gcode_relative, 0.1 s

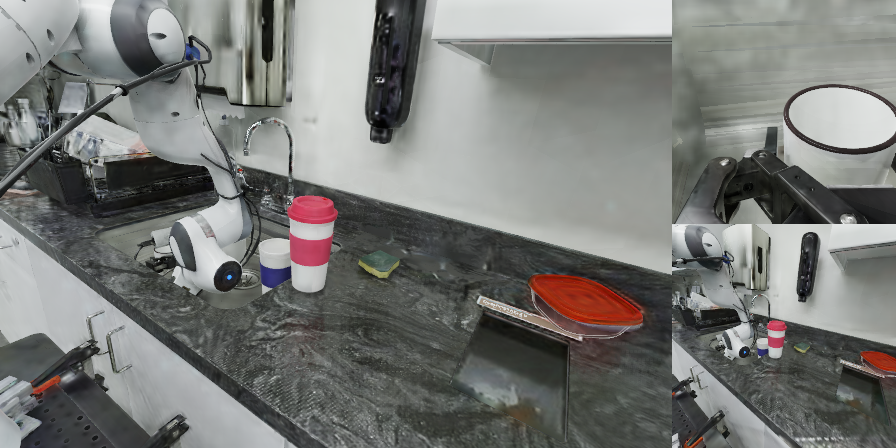R 494 359 55, 17 95 -25, 98 -18 0, 76. Camera 11 -474 520, 80 48 -36, 54 -84 8

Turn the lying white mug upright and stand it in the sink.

G91 G1 X-0.3 Y-1.7 Z2.0 A0.0 B0.0 C0.0 S86.4
